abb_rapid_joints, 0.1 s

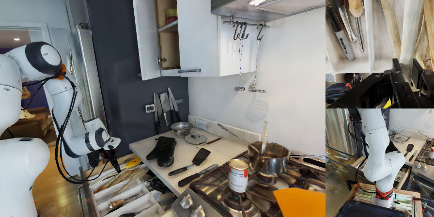R joints 50 26 -26 -145 -17 180 65, 456 179 13, 24 -9 -97, 37 93 0, 18. Camera -3 -570 566, 75 61 -24, 61 -79 -9
MoveAbsJ [50.0,26.4,-26.0,-144.8,-16.9,180.3,65.1], vmax, fine, tool0;
g_MoveTo 18.3;

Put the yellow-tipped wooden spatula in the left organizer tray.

MoveAbsJ [47.8,34.5,-24.1,-141.2,-16.0,184.6,66.6], vmax, fine, tool0;
g_MoveTo 0.2;
